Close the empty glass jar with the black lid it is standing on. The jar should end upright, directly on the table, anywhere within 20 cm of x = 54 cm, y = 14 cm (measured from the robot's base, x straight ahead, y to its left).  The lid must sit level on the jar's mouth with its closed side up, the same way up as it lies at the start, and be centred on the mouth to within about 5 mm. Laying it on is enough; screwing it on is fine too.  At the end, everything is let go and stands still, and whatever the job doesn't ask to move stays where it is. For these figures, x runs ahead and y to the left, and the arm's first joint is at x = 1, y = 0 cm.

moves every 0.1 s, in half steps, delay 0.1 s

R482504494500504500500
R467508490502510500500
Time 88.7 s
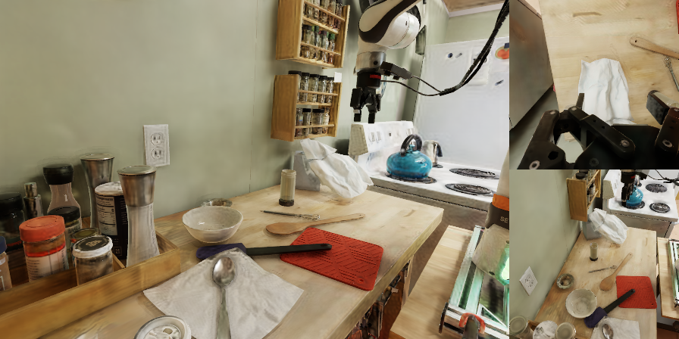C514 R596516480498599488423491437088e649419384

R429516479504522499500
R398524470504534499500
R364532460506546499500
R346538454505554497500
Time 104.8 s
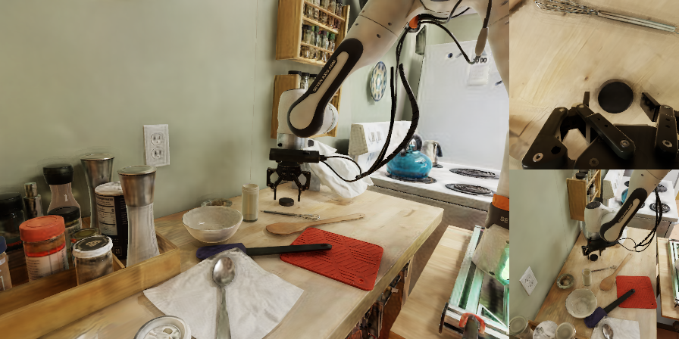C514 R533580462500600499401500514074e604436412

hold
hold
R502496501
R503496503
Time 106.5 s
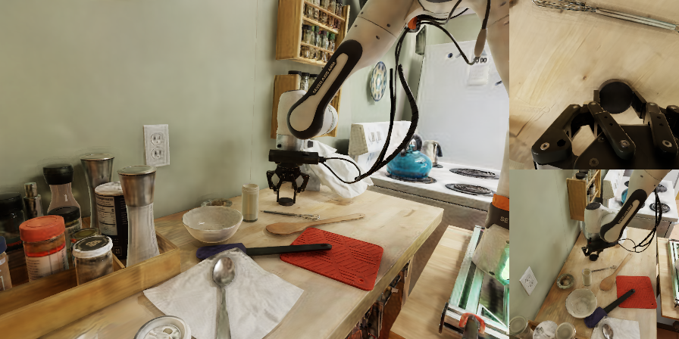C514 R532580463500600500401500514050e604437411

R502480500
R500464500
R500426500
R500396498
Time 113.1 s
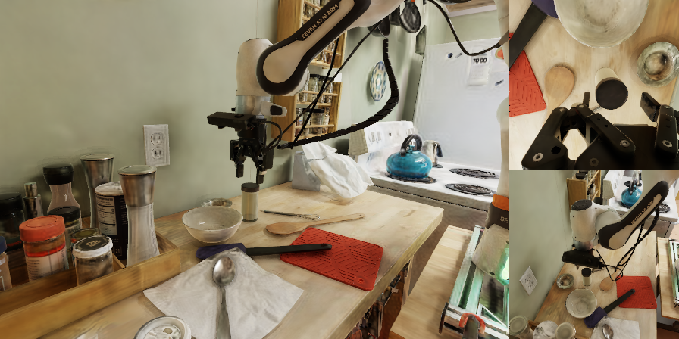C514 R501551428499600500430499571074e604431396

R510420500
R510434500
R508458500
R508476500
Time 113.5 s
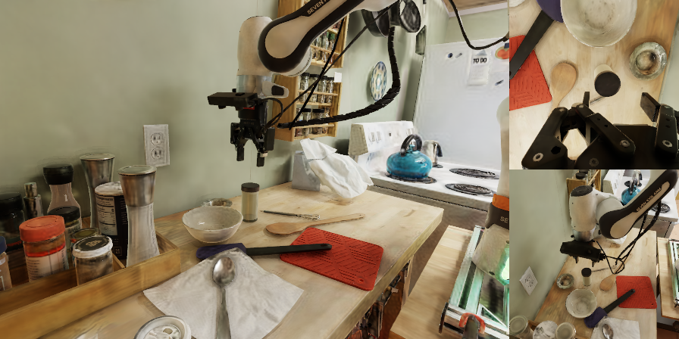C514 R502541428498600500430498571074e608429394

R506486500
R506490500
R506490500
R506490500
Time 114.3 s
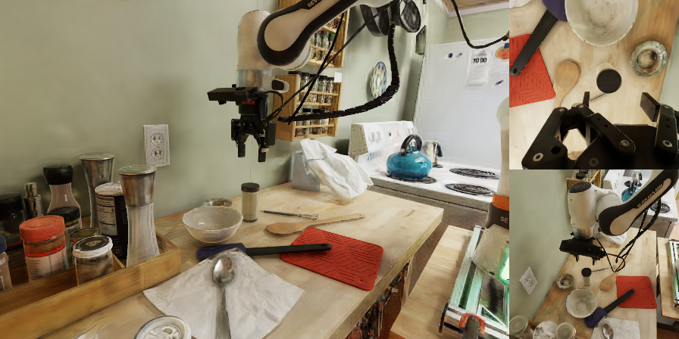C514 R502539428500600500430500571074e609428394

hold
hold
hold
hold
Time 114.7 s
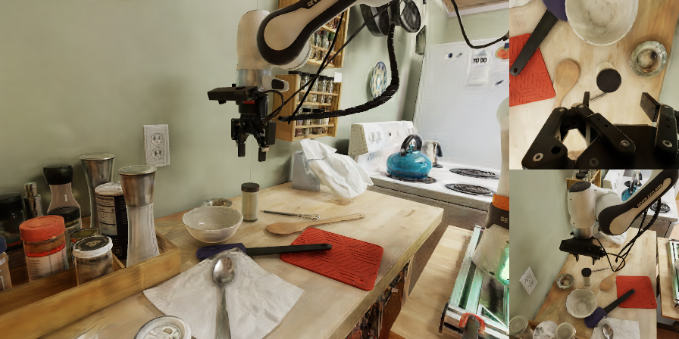C514 R503539428500600500430501571074e609428394

hold
hold
hold
hold
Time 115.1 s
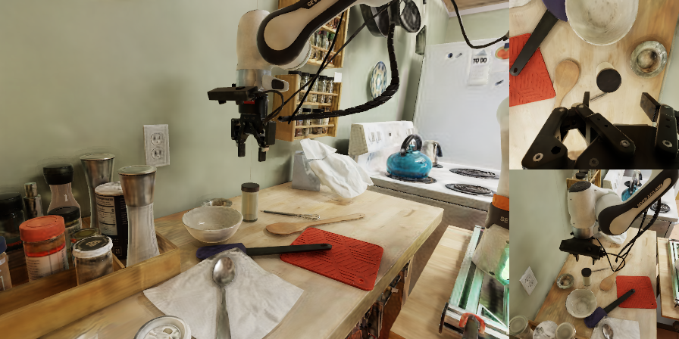C514 R503539428500600500430501571074e609428394

hold
hold
hold
hold
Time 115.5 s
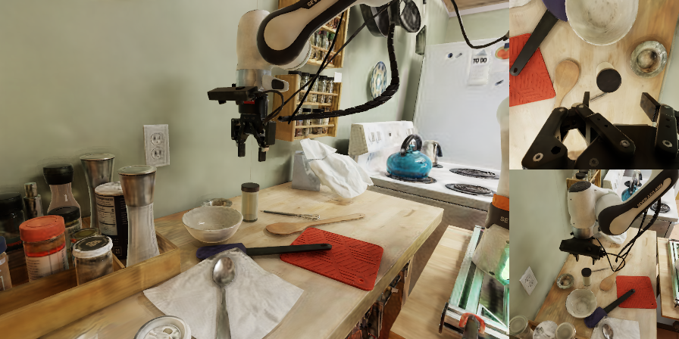C514 R503539428500600500430501571074e609428394

done
